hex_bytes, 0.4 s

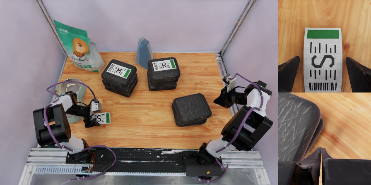R 408 819 430, -56 63 54, 79 19 59, 0. L -248 913 374, 76 64 8, 12 -1 -99, 84. Camera 947, -1 86 51, 100 1 0

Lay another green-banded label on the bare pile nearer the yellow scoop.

800800800800800800FFF8127FD7EC8137FF817689
